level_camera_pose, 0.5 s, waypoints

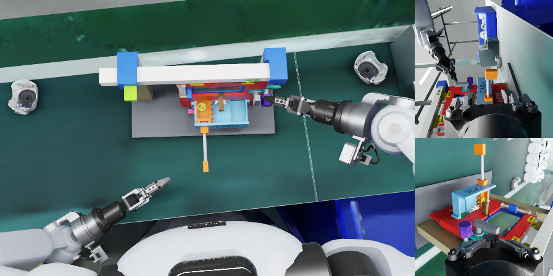R 132 1042 266, -78 53 34, -59 -80 -8, 0. L -100 1171 93, 85 -2 53, 1 100 3, 50. Camera 1273, 0 99 17, 100 0 0
R533761317422553534441420492000 L475793273585498553501600503050

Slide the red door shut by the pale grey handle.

R529761317422553534441419492000 L461790270585498552500600503050
